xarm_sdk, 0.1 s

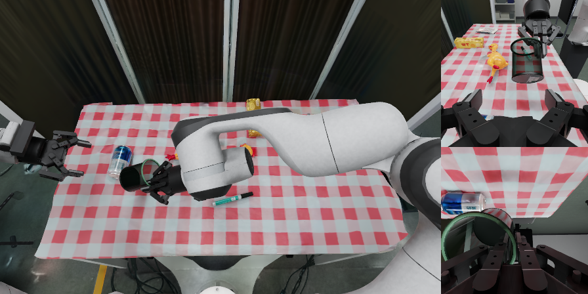R 360 209 164, -2 86 -51, -100 -2 1, 8. L 430 397 200, 3 -89 -45, -100 -2 -1, 85. Camera 106 -9 867, 49 1 -87, 2 -100 0
right.set_servo_cartesian([360.3, 209.0, 164.3, 179.1, 59.6, -89.5])
right.set_gripper_position(77)
left.set_servo_cartesian([430.1, 396.7, 200.0, -179.1, -63.3, -89.4])
left.set_gripper_position(849)

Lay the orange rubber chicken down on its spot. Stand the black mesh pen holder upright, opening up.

right.set_servo_cartesian([350.0, 219.6, 161.4, 179.4, 49.7, -88.9])
right.set_gripper_position(1)
left.set_servo_cartesian([428.4, 427.8, 206.4, -180.0, -54.8, -88.5])
left.set_gripper_position(850)
